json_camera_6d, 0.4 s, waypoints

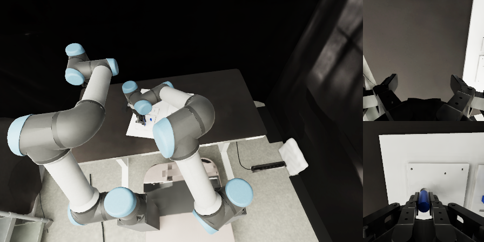R -236 2 1213, 9 61 79, 15 -79 59, 15. L -486 -174 1140, 2 54 84, 99 11 -9, 84. Camera 1076, -2 -53 -85
{"right": {"position": [-0.236, 0.002, 1.213], "rotation": [-0.984, -0.064, 0.167, 0.153, -0.790, 0.594], "gripper": 0.015}, "left": {"position": [-0.486, -0.174, 1.140], "rotation": [0.141, -0.837, 0.529, 0.990, 0.108, -0.094], "gripper": 0.084}}

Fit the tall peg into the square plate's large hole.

{"right": {"position": [-0.235, 0.005, 1.216], "rotation": [-0.984, -0.059, 0.167, 0.148, -0.790, 0.594], "gripper": 0.000}, "left": {"position": [-0.486, -0.174, 1.140], "rotation": [0.141, -0.837, 0.529, 0.990, 0.108, -0.094], "gripper": 0.084}}
